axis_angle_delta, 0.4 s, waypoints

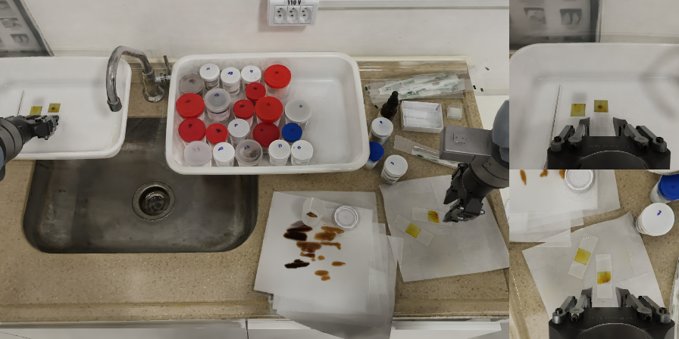R 412 -347 45, -1 0 -100, 98 -22 -1, 33. L 636 427 19, 68 -1 -73, -1 -100 0, 34. Camera 121 6 836, 43 -1 -90, -1 -100 0

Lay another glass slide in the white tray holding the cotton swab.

right position: 0.0 0.0 0.0; rotation: -0.57 -0.40 0.72 0.1; gripper: 3.4
left position: -1.4 0.0 3.7; rotation: 0.06 -1.00 -0.01 0.3
